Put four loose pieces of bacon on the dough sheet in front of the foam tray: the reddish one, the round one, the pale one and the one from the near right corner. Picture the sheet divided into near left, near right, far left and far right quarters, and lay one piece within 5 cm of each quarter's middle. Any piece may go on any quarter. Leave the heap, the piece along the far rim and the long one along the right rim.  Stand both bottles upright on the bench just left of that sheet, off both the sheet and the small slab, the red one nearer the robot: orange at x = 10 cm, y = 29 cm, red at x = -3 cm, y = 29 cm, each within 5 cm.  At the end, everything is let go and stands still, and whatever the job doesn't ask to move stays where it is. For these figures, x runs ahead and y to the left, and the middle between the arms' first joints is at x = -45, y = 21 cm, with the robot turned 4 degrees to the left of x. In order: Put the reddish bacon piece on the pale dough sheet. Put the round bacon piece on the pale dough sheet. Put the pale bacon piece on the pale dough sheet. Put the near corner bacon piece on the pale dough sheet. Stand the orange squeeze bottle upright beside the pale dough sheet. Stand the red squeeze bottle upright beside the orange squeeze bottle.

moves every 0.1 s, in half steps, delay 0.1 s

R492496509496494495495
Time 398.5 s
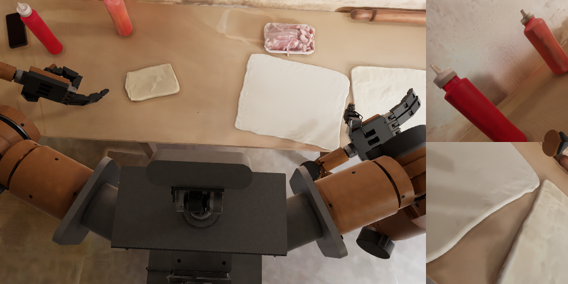C573 R640765367503562579400499505150e639757276 L373766403503536593600500497151e330749329

R487494520492488493495
R476486535489480487489
R466482548483472481489e538490501
R462478556479466479486e550486505
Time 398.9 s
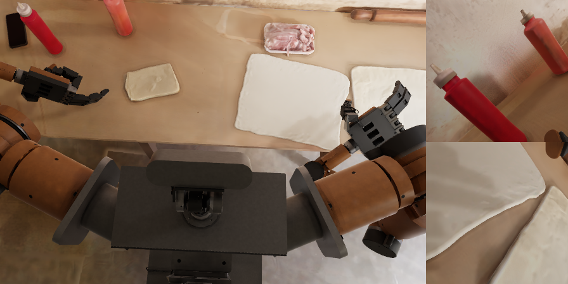C573 R635763374499568574401507492134e644756278 L373766403503536593600500497151e330749329

R460478560479466477486
R457476561479464477486
R456478562479462477487
R457484565477462476486
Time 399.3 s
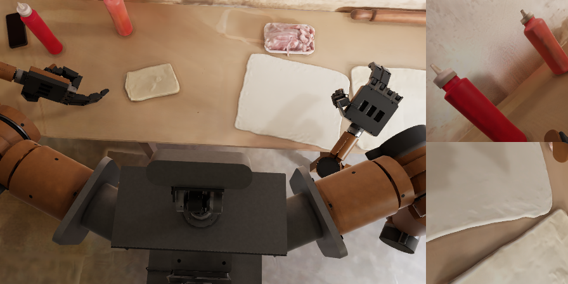C573 R626758387494580559409521464107e656752282 L373766403503536593600500497151e330749329

R457488565477464476486
R449494575479464477490
R440500586479466479490
R438508589479468479491
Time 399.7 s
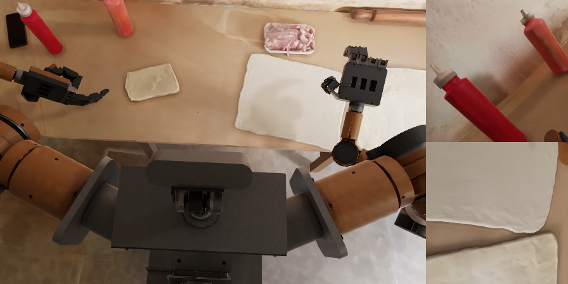C573 R615758402496591542428527436083e666748293 L373766403503536593600500497151e330749329

R438514591481468480492
R440520590479466479490
R442522591479464477490
R442524587484468480500
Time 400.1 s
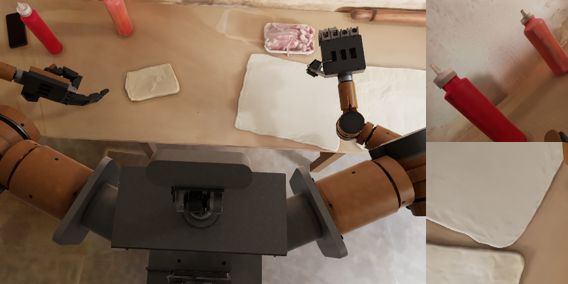C573 R601763422503597525452524415064e668745311 L373766403503536593600500497151e330749329

R442524587485474482500
R445526582484476484500
R449526575487476486500
R466518552492484489500
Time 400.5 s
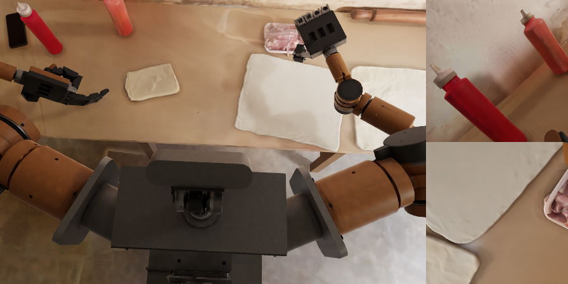C573 R589770439512598514474517405065e663740330 L373766403503536593600500497151e330749329

R479510534495490493500
R488506516495494497500
R496502507
hold
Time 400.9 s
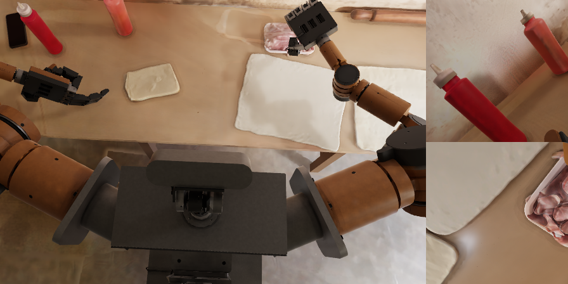C573 R585772446516598511482514403065e660738337 L373766403503536593600500497151e330749329

hold
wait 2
R503502504505496496496
R505506507507494492500
R508510511511494488500
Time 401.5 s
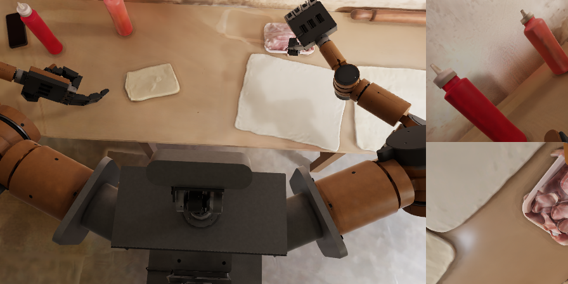C573 R585772447518598513484516403060e659738337 L373766403503536593600500497151e330749329

R509512512515492485500
R512514511513490485500
R511512513513490485500
R511510513515492485495
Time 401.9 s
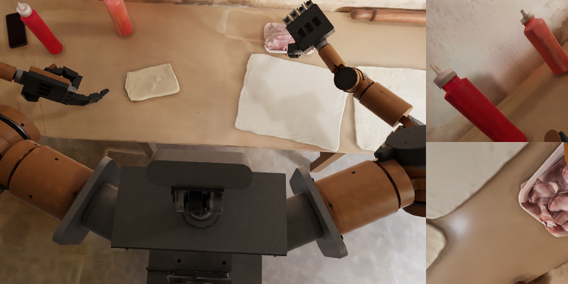C573 R586775449526594524493527404060e659739336 L373766403503536593600500497151e330749329

R510510510515492485495
R509522509508494491500
R507534508
R504528505
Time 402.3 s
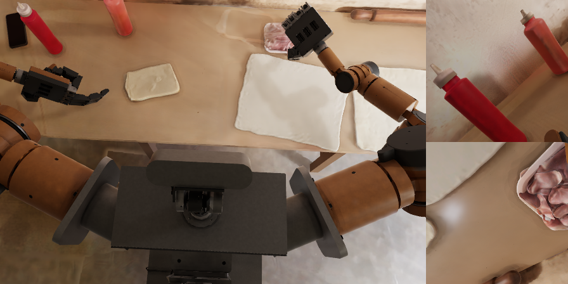C573 R587779451531589532500534406055e661735339 L373766403503536593600500497151e330749329

R503520502
R497514501504500500491
R493510501507500499491
R491512500503500499492
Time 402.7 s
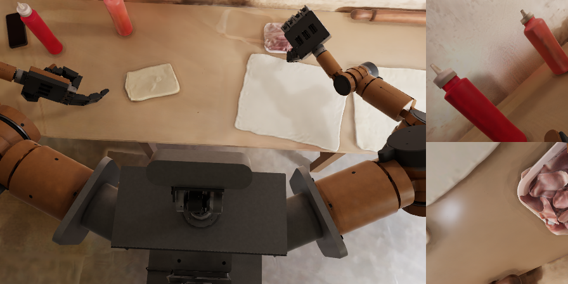C573 R587783451531588535500537407046e660735340 L373766403503536593600500497151e330749329

R492512498502500501493
R493510501496500500488
R495510502487500499488
R498502503491500500490
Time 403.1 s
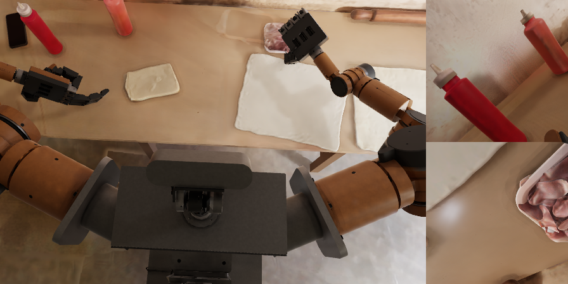C573 R586786451531589533500534406027e658735341 L373766403503536593600500497151e330749329

R501500503497500501493
hold
hold
R500488500
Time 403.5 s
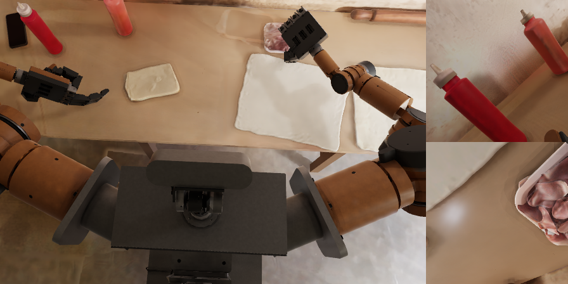C573 R586786451531590530500532405019e658735341 L373766403503536593600500497151e330749329

R500474500
R502462492
R503454486
R504466481
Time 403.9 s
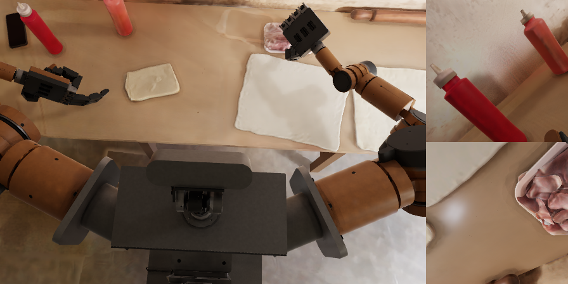C573 R586779451532590531500532405019e660735340 L373766403503536593600500497151e330749329

R503480479
R502492488
hold
hold
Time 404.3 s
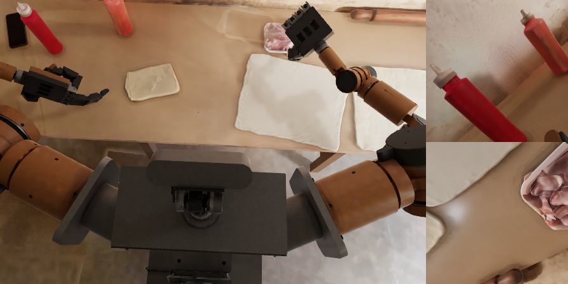C573 R587775448531590530500532405019e662737336 L373766403503536593600500497151e330749329

hold
R501500482
R503500465500496500500
R507504435497492501500
R513502416499490497500
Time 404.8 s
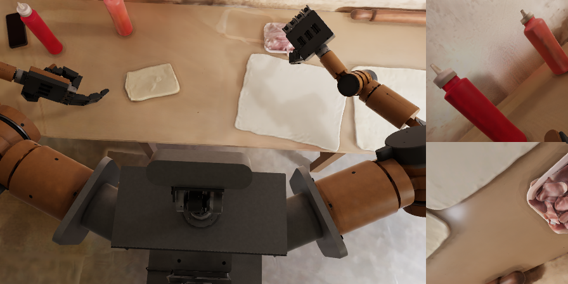C573 R587775442530590531502532405019e665737332 L373766403503536593600500497151e330749329

R514504398500488500500
R518504391500488500500
R519506389498488499500
R517506388498488499500
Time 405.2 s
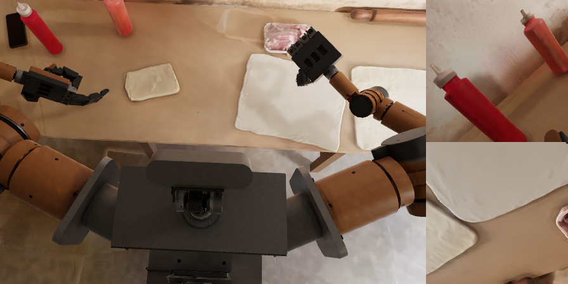C573 R590775420527590533510532406019e678733320 L373766403503536593600500497151e330749329

R517506388500486500500
R517506388500486500500
R518506386499486497500
R516506385498488499500
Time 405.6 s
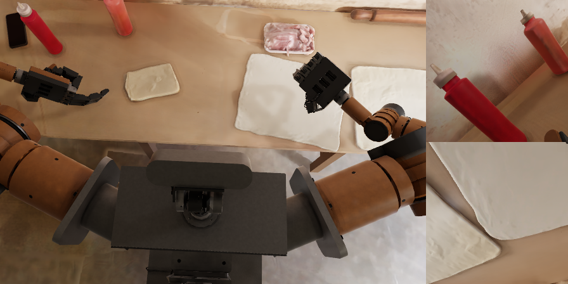C573 R593775395523590536520532407019e689722310 L373766403503536593600500497151e330749329

R518510391498488499500
R517512392498486499500
R512524417499490497500
R508538440
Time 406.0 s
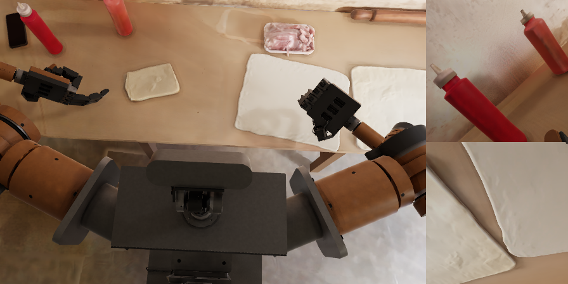C573 R596777373520590538529532410019e695711303 L373766403503536593600500497151e330749329

R504542463
R503544483
R501534494
R500524496
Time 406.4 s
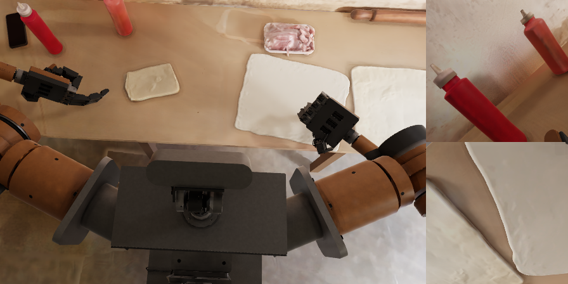C573 R597786366521590538530531410019e695713301 L373766403503536593600500497151e330749329

R503506495500498500514
R507494492500498500514
R509490491500500500517
R508490491500500500513
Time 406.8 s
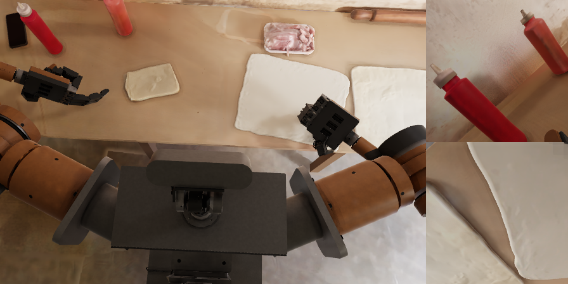C573 R598787365520590538530531410037e695713301 L373766403503536593600500497151e330749329

R506494494
hold
hold
hold
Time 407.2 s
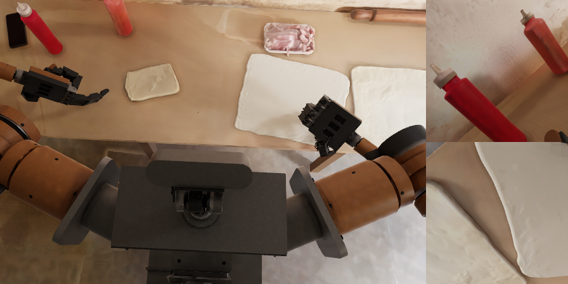C573 R599786364520590538530531410046e695711300 L373766403503536593600500497151e330749329

hold
R498482503
R499464506
R498446529499504502500
R495434550499508502500
R491460582501514503500
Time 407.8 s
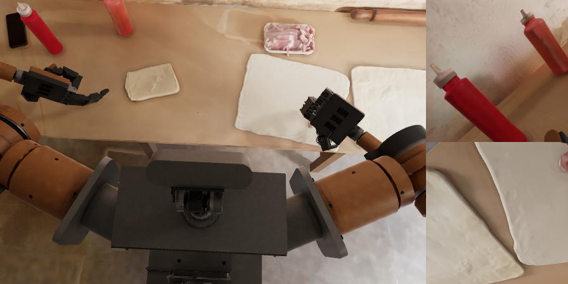C573 R598777368521590537528531409046e696709301 L373766403503536593600500497151e330749329

R487490610500522504500
R484496619500524504500
R483498616497522505500
R483498616497524505500
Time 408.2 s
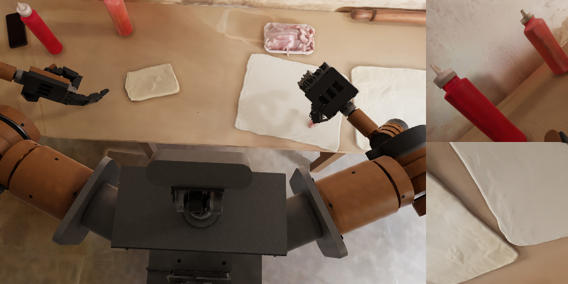C573 R596774391525591533513531406046e690722304 L373766403503536593600500497151e330749329

R481498616499524506500e421598527
R479500615498522508500
R481500616499522506500
R481500616499522506500
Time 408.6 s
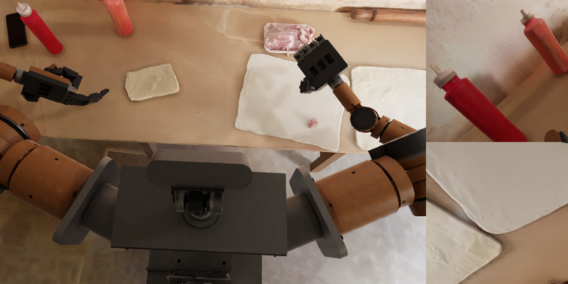C573 R594775417528592527495530405046e674740312 L373766403503536593600500497151e330749329

R479500615499522506500
R481498608498522503500
R483498600498520503500
R486498570501512503500
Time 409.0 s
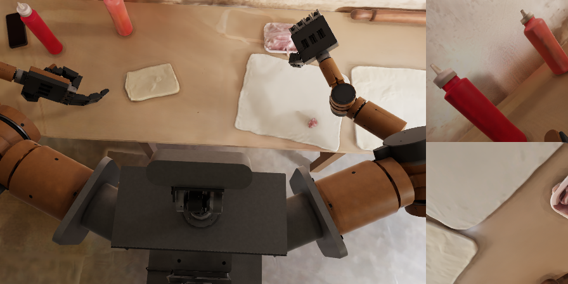C573 R591775441530593521478528406046e658746326 L373766403503536593600500497151e330749329

R491496545502508501500
R496500523
R498500508
hold
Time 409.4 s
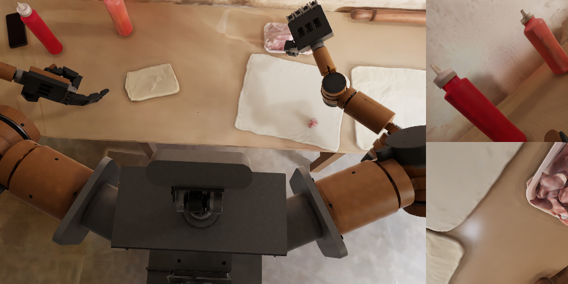C573 R589775449530593519473528408046e650746333 L373766403503536593600500497151e330749329

hold
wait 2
R509506509501504498500
R519512520502508497500
R526518528503512495500
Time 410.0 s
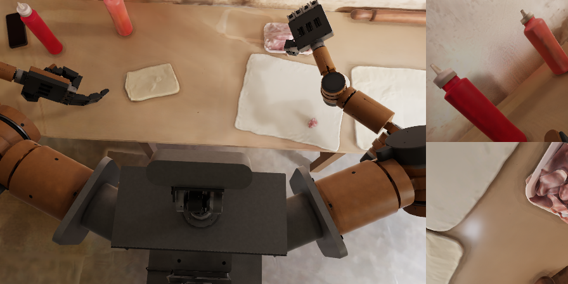C573 R591776451531593519471529409046e649746334 L373766403503536593600500497151e330749329

R531524531503514495500
R519528520502506497500
R507530508
R503526502
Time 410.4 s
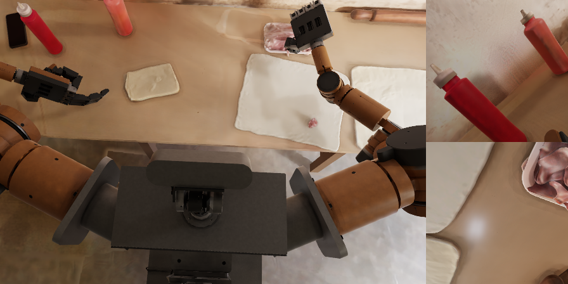C573 R595782456534592519466531411046e646746336 L373766403503536593600500497151e330749329

R503518499
R500512500500500500492
R499510502497500501492
R499510502488500505493
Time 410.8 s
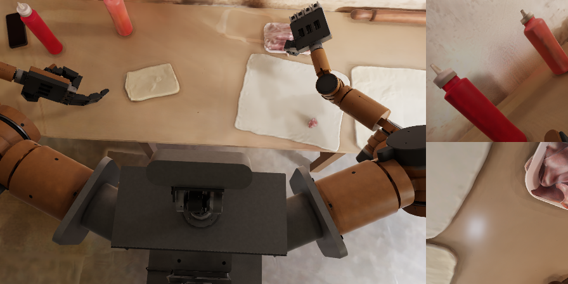C573 R596785456535592518466531411038e646746336 L373766403503536593600500497151e330749329

R500512500479500509493
R497512505482498508492
R495510513487496507493
R499508513489496503487
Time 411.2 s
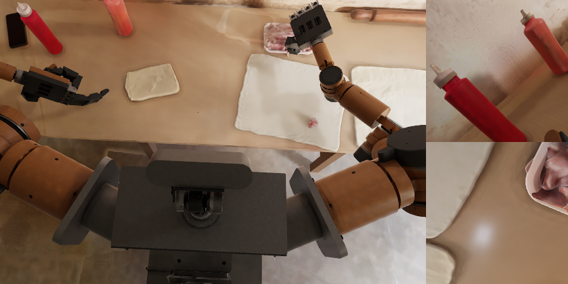C573 R595788457530595507466517408023e645745338 L373766403503536593600500497151e330749329

R501504510492496502489
R502502505
hold
R502486501
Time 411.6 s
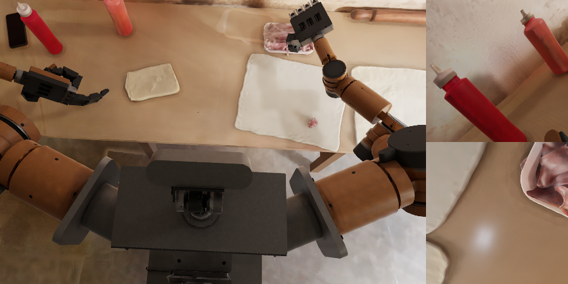C573 R595789459528596503468513406012e645743340 L373766403503536593600500497151e330749329

R500474500
R499462493
R502454488
R503466483
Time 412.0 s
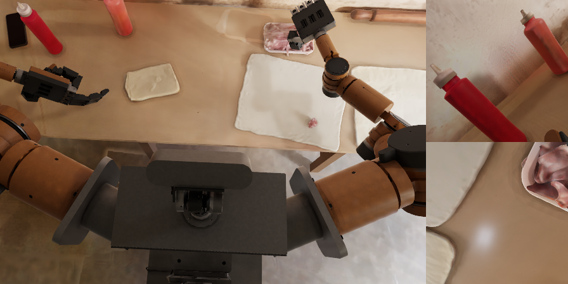C573 R595783458529596503468513406012e647742340 L373766403503536593600500497151e330749329

R504478481
R502490488
R500498496
hold
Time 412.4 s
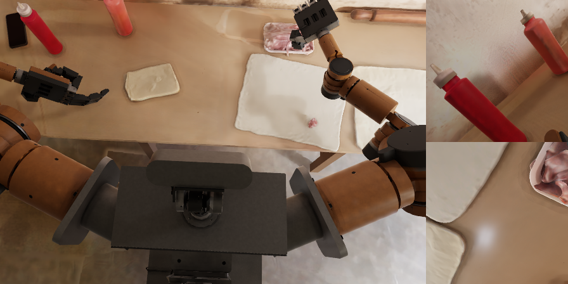C573 R596779455528596503468513406012e650741340 L373766403503536593600500497151e330749329

hold
hold
R491500483
R481500469500498500500
R463500443499494502500
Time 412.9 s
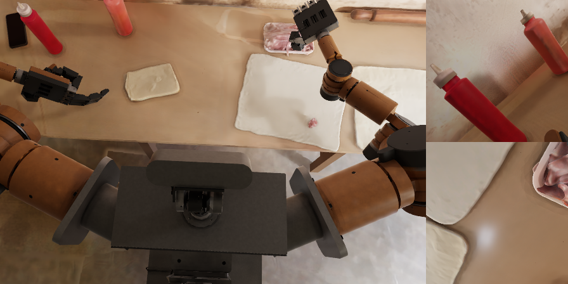C573 R595778452529596503468513406012e651742338 L373766403503536593600500497151e330749329

R449500419499492502500
R442502408500492500500
R436502398498492499500
R434502397497492501500
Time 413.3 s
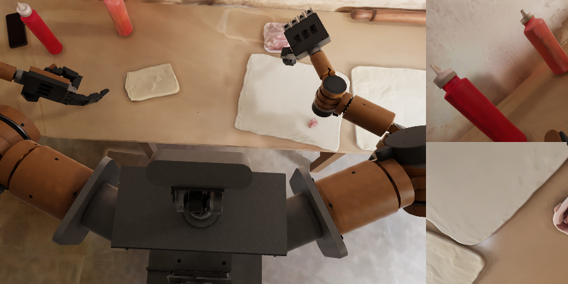C573 R584778435528596505473513405012e651746332 L373766403503536593600500497151e330749329

R434500397499490502500
R434500397500490500500
R434502397500492500500
R434500397499492502500
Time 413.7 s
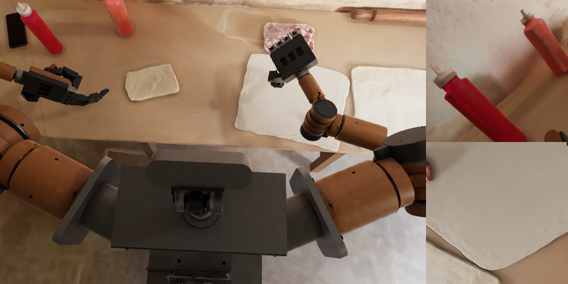C573 R570778413528596506479513403012e648751324 L373766403503536593600500497151e330749329

R436500398499490502500
R437502400499490502500
R437504400499490502500
R448516421500494500500
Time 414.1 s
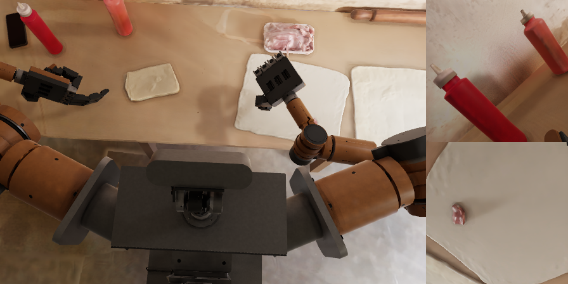C573 R556778391527596508486513402012e642756316 L373766403503536593600500497151e330749329

R460530436498496499500
R478540462
R489546482
R496538491
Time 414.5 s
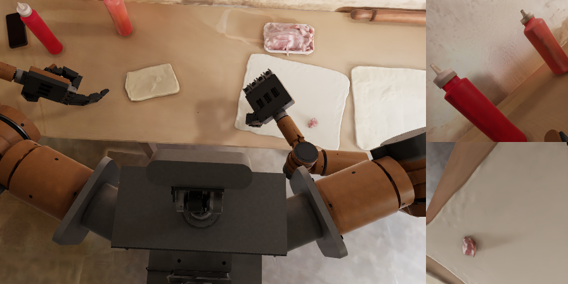C573 R549785379527596508488512401012e638758310 L373766403503536593600500497151e330749329

R500524496
R503506495500500500521
R504490493500500500521
R505486491500500500520
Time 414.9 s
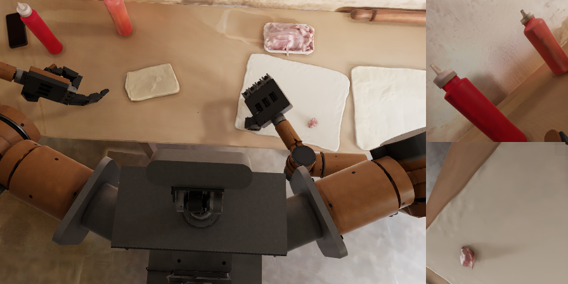C573 R549788378527596509489512401030e638758308 L373766403503536593600500497151e330749329

R504486489500500500512
R502494492
hold
hold
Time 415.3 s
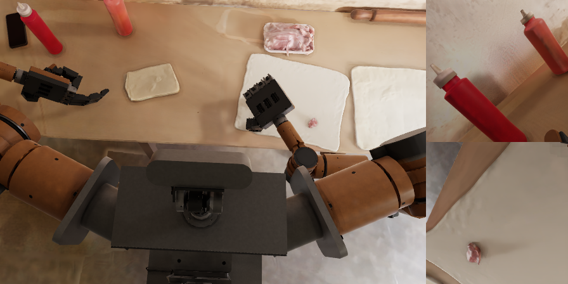C573 R549786376527596509489512401045e639758307 L373766403503536593600500497151e330749329

hold
R501480503
R503462506
R514444528
R525434549502502501500
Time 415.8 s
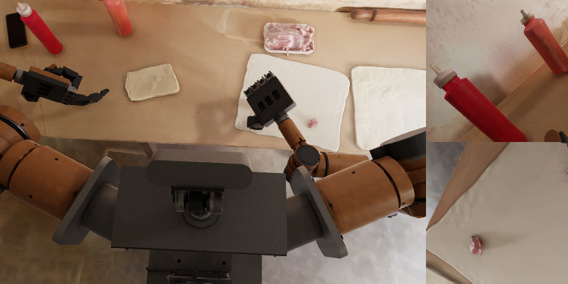C573 R551781378528596509489512401045e639758309 L373766403503536593600500497151e330749329

R540460580506504501500
R552490600506504501500
R561502608507504499500
R559502607507504499500
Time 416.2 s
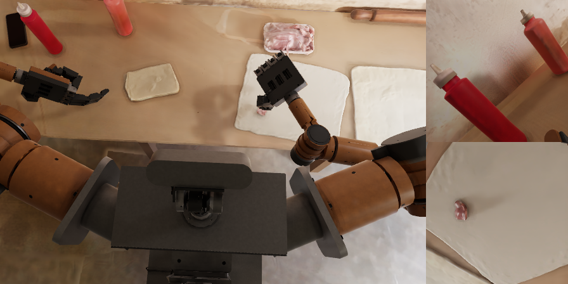C573 R559774395527596511487515402045e644755317 L373766403503536593600500497151e330749329

R562502610505504498500
R561502608505504498500
R563502609508504498500
R563502609508504498500
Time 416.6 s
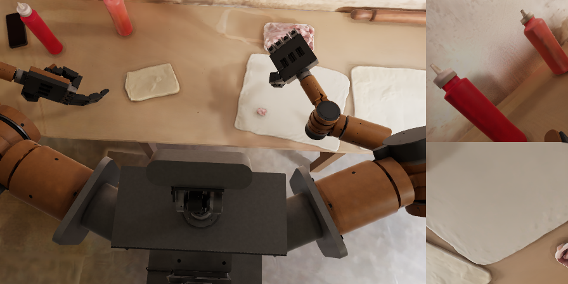C573 R572775419527595515484519403046e652749325 L373766403503536593600500497151e330749329

R561502608505504498500
R558502606505504498500
R557500603507504499500
R555500595505504498500
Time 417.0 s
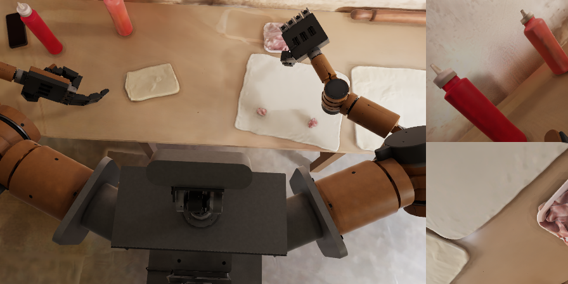C573 R584776442527594518482524404046e655744332 L373766403503536593600500497151e330749329

R542500569
R526498544503502499500
R513500521
R509498509
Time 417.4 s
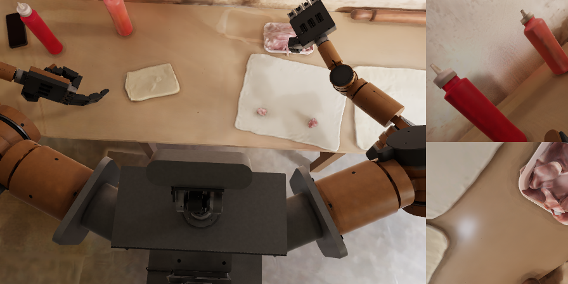C573 R591776454528594520481526405046e654742337 L373766403503536593600500497151e330749329

hold
hold
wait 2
R510506510502502497500
R521512521
